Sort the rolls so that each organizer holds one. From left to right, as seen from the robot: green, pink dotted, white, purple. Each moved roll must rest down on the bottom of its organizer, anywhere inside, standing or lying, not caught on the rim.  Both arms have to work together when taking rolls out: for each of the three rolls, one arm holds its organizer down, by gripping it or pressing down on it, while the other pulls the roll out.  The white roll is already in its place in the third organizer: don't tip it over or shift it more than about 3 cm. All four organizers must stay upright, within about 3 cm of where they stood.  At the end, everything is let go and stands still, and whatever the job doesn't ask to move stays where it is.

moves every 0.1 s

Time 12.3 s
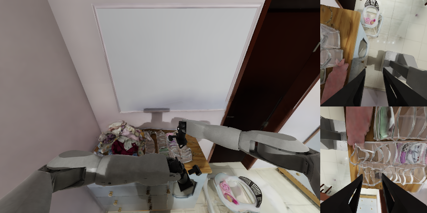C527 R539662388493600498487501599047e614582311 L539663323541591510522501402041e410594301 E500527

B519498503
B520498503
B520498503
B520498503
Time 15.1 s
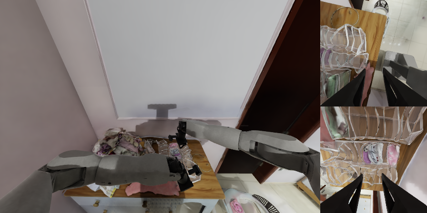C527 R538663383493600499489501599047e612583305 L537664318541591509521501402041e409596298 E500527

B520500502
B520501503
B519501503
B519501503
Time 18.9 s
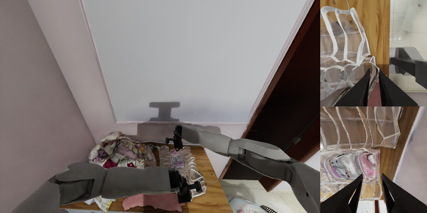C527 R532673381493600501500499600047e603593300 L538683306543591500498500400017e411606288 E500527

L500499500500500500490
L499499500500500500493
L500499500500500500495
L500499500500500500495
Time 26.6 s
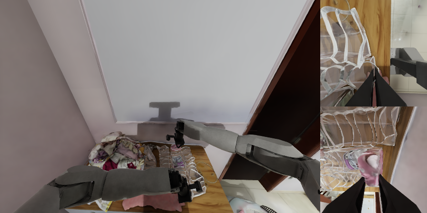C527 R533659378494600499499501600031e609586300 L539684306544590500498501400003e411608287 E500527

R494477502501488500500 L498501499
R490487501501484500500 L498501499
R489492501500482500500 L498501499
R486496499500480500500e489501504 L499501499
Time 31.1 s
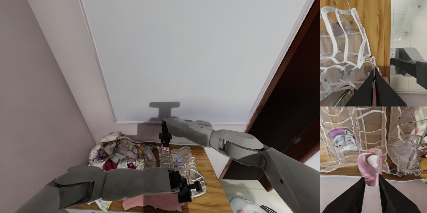C527 R507661380500600494400500503030e583586308 L539684306544590500498501400003e411608287 E500527

R499540493 L499501499
R498529494 L498501499
R498521497e494515494 L499501499
R499515500e494513495 L498501499
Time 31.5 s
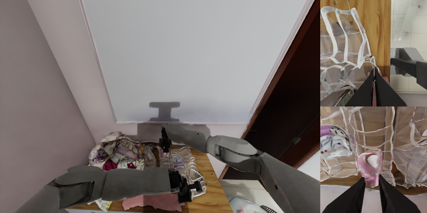C527 R507673379500600493400501502030e579592306 L539684306544590500498501400003e411608287 E500527

R499515498 L499501498
R500516496 L499501499
R499513497
R499510498 L498501499
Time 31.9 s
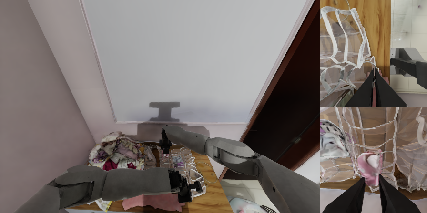C527 R507677379500600493400500502030e578595305 L539684306544590500498501400003e411608287 E500527

R498508498 L498501499
R499508498 L498501499
R499508498 L499501499
R500508499 L499501499
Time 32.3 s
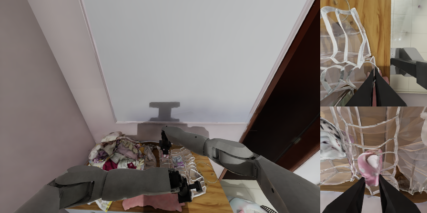C527 R507679379500600493400500502030e577596305 L539684306544590500498501400003e411608287 E500527

R500506498500500500518 L499501499
R499503498500500500518 L498501499
R499501498500500500512 L498501499
L498501499
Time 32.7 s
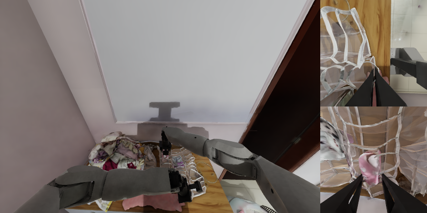C527 R507680379500600493400500502046e576596305 L539684306544590500498501400003e411608287 E500527

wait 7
L499501498
hold
L499501499
L499501499
L499501499
L498501499
L498501499
L498501499
R501487500 L499501499
R500475500 L499501499
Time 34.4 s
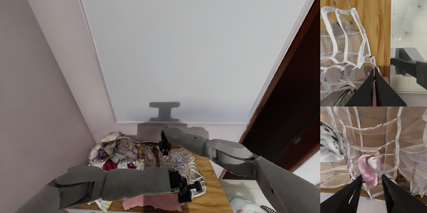C527 R506680377501600493400501501046e577596305 L539684306544590500498501400003e411608287 E500527

R502468498500505501500 L498501499
R507464500501510501500 L498501499
R515476497501514500500 L499501499
R518490492500518499500
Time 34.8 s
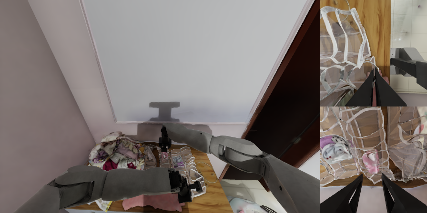C527 R507668377499600495401500517046e584593305 L539684306544590500498501400003e411608287 E500527

R518498488500519499500 L499501499
R517502485499519500500 L498501499
R515499486499519500500 L498501499
R516497488500519500500 L498501499
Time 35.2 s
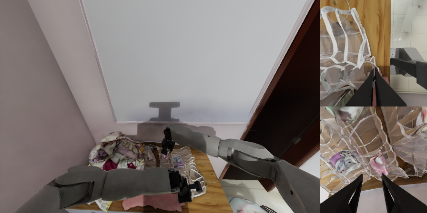C527 R513669371498600495410501543046e593595302 L539684306544590500498501400003e411608287 E500527

R516497488500519500500 L499501499
R515496487499519500500
R516497487499519500500 L499501499
R515498486500519500500 L498501499
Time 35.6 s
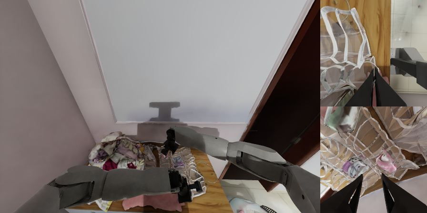C527 R518667366497600497425500566046e601596299 L539684306544590500498501400003e411608287 E500527

R516498487500519500500 L498501499
R516498487499519500500 L498501499
R516497487499519500500 L499501499
R515497487499519500500
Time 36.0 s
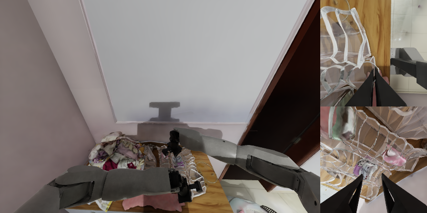C527 R523666362497600498446500584046e608598295 L539684306544590500498501400003e411608287 E500527

R515497486499519500500 L499501499
R515498486500519500500 L498501499
R515498486500519500500 L498501499
R515498487499519500500e518499490 L498501499
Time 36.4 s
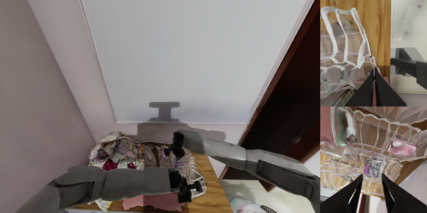C527 R528666356497600499471500596046e614600291 L539684306544590500498501400003e411608287 E500527

R514499488499519500500e516500490 L498501499
R514498490500518500500 L499501499
R509498494500511500500
R506505494499504500500 L499501499
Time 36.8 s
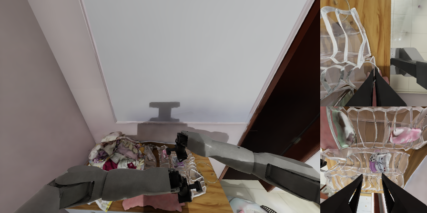C527 R532665353497600500491500600046e619600287 L539684306544590500498501400002e411608287 E500527

R503508496500502500500 L498501499
R503508497 L498501499
R503507496499502501500 L498501499
R504505498e501509493 L499501498
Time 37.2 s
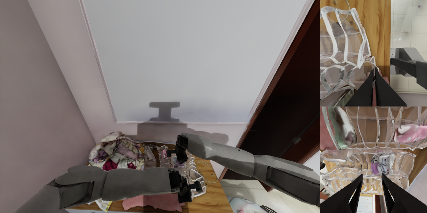C527 R533669351497600500493500600046e619603286 L539684306544590500498501400002e411608287 E500527

R505505498500502500500e501510492 L499501499
R504508497500502500500
R503506495 L498501499
R502502497 L498501499
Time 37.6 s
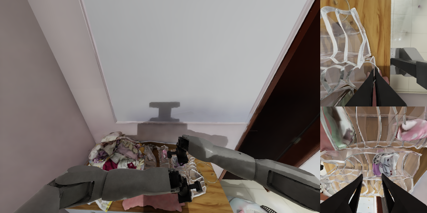C527 R534672350497600499495501600046e619606283 L539684306544590500498501400002e411608287 E500527

R502498500 L499501499
R501497502 L499501499
R500497502 L499501499
R501497501 L498501499
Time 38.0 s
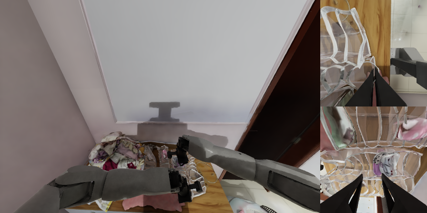C527 R534672350497600499495500600046e619606283 L539684306544590500498501400002e411608287 E500527

R501498501 L498501499
L498501499
hold
hold
L499501498
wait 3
R501507501
R502514503500499500500 L498501499
R502516503500498500500 L498501499
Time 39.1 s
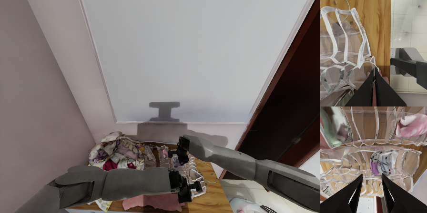C527 R536673352497600500495500600046e619606283 L539684306544590500498501400002e411608287 E500527

R500516500 L499501499
R498511501 L499501499
R496506503 L499501499
R496503504e492507499 L498501499
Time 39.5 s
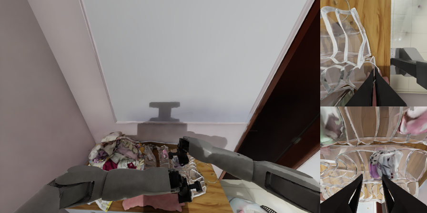C527 R536677353497600500494500600046e618608282 L539684306544590500498501400002e411608287 E500527

R497502504e492507499 L498501499
R497508501 L498501499
R497513497
R498514497
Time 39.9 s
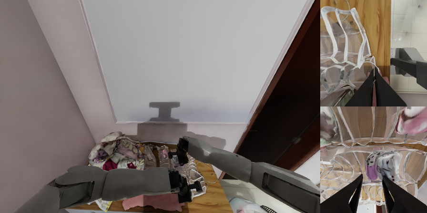C527 R536679354496600499494500600046e617610282 L539684306544590500498501400002e411608287 E500527

R498508499
R498506500
R498507500e494509496 L499501498
R497508499e493511495 L499501499
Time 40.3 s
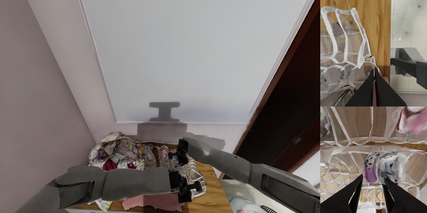C527 R536681355496600501494499600046e615612281 L539684306544590500498501400002e411608287 E500527

R497511496
R497511495 L499501499
R498506498500499499495 L498501499
R498502499500499499495 L498501499
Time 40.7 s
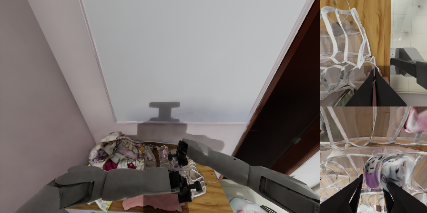C527 R536685354497600500494500600044e614614280 L539684306544590500498501400002e411608287 E500527

R498500499500499500490 L498501499
R498500500500499500490 L499501499
R498500499500499500490
R498500500500499500490 L499501498
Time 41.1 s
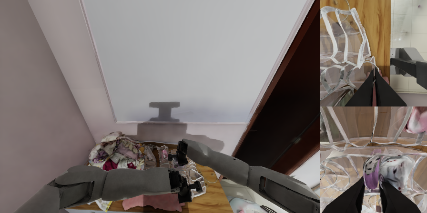C527 R536685354497600499494500600029e614614280 L539684306544590500498501400002e411608287 E500527

R499500500500499500490 L498501499
R499499500500500500490 L498501499
R500499500500500500490 L499501499
R500499499500500500490
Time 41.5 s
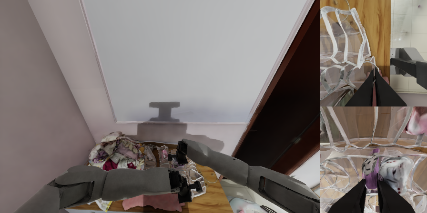C527 R536685354497600500493500600022e614614280 L539684306544590500498501400002e411608287 E500527

R500499500500500500495 L499501499
R500499500500500500495 L498501499
R500499500500500500495 L498501499
R500499500500500500505 L498501499
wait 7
L499501499
hold
L498501499
L498501499
R500485500 L499501499
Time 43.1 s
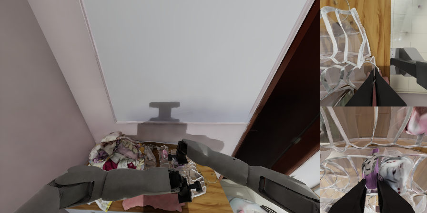C527 R536685354497600499493501600022e614614280 L539684306544590500498501400002e411608287 E500527

R500470500
R501471502 L499501499
R503467506 L498501499
R505465503 L498501499e499505494
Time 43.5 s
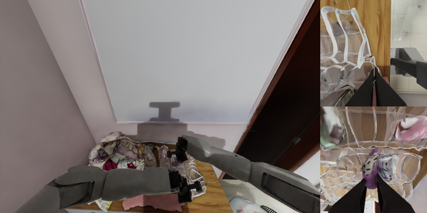C527 R534674353497600499492501600022e616610282 L539684306544590500498501400002e411608286 E500527

R504473501 L498501499e499506494
R503471504 L498501498
R503466503 L499501499
R504473502 L498501499
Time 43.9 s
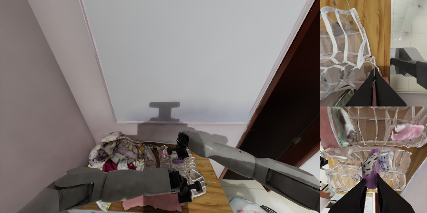C527 R534663353497600498492501600022e618605284 L539684306543590500498501400002e411610285 E500527

R506478508502495500500 L498501499
R509484507501489500500 L499501499
R512489507500484500500 L498497499
R514493508500482499500 L498494499
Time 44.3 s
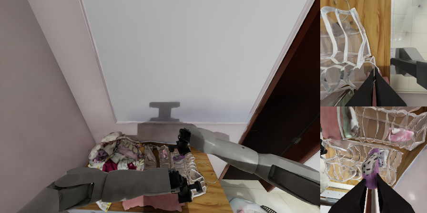C527 R536658356497600499474500597022e620601286 L539684306543590500498501400002e411610285 E500527

R513493508500482500500e508480506 L498494499500500500522
R513493510500482500500e509479506 L498495499499500500522e498502496
R515490513501482500500 L501483501500500499514
R515490514501483500500 L503470503
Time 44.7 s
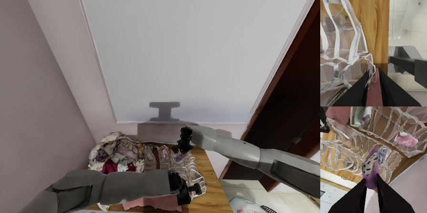C527 R541656358497600497449501586022e623595288 L537684304541591499498499400023e410610284 E500527

R513493510500484500500 L502457508501499498500
R512496508500486500500 L499452512501497498500
R509497506500489500500e506484504 L497457512501497498500
R510496507500487500500e506482504 L488471517500491499505
